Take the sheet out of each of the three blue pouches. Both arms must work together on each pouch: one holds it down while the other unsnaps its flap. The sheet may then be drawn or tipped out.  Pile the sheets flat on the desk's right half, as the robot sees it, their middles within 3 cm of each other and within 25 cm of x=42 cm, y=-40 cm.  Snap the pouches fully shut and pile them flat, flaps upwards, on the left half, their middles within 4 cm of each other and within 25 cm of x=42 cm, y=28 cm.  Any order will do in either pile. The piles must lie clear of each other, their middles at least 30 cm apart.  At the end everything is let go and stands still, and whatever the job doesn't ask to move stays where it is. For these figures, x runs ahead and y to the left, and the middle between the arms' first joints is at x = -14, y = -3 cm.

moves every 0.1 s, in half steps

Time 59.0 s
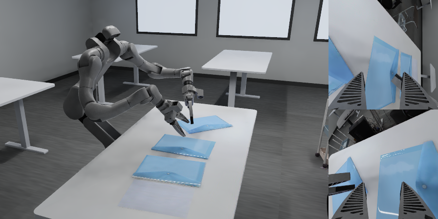C520 R534689674562575521475544414098e407648633 L543684695504568426488427433101e486620817

R453500440472490499500 L484490431502518495500e546486456
R451500447473488501500 L492492435502516495500
R448506451473488503500e469458443 L491498433501514496500
R449508452475488502500e464450441 L492512435499510496500
R452502449475490501500 L492524437497508499500
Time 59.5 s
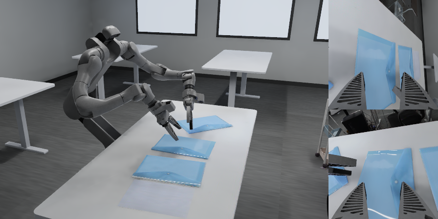C520 R521690659560580508483522404098e399639619 L539688680497570428477430433101e494621805

R456506448473490501500 L492534443
R457516445470488500500e465456462 L496536448
R476510464481492500500e478462468 L497520469
R497518473487494500500 L502500487
R513524476489494498500 L507492495
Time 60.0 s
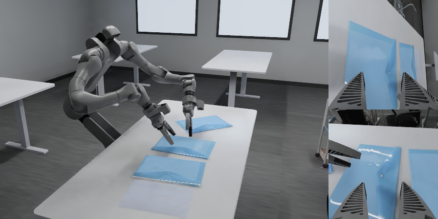C520 R515695649558581498489506401098e395632613 L538695672495569428476429433101e495623798

R511528477489496498500 L505492496
R516522490495498498500 L505494496
R519518500 L505494496
R520514501e513502502 L505494496
R518510502e514498497 L504496499
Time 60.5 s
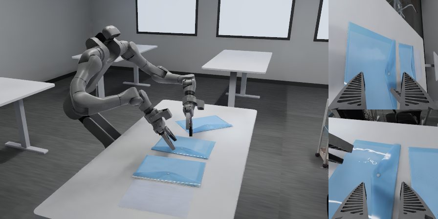C520 R517702648558582497490503401098e395633614 L538694672496569428476429434101e495623798

R520500497
R518500496
R515504501
R514504503
R514504503
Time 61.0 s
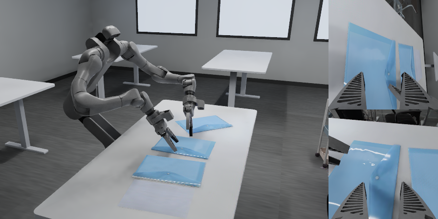C520 R519704647558581496489503401098e397634615 L539694672496569428476429434101e495623798

R511502502
R508498504
R506496504
R505496502
R505498502
R505498502
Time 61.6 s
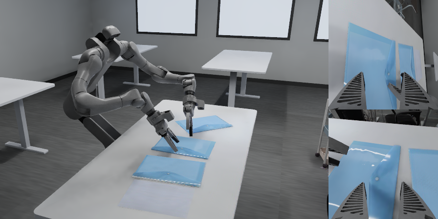C520 R520704647559581496489503401098e397634615 L539694672496569428476429434101e495623798

R503498503
hold
hold
hold
R501508502 L500510500
R503516501 L500518500
